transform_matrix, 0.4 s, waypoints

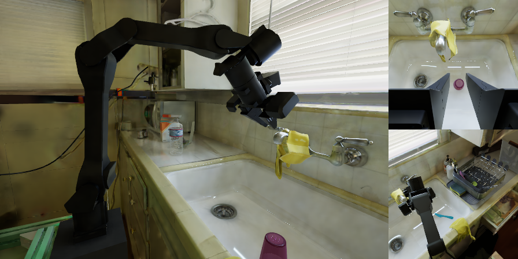R 432 -106 237, 66 0 -75, -1 -100 -1, 25. Camera 35 -457 310, 44 88 -18, 89 -45 1
matrix: 0.752 -0.005 0.659 0.432 -0.008 -1.000 0.000 -0.106 0.659 -0.005 -0.752 0.237; gripper: 0.025

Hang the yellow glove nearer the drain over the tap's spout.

done
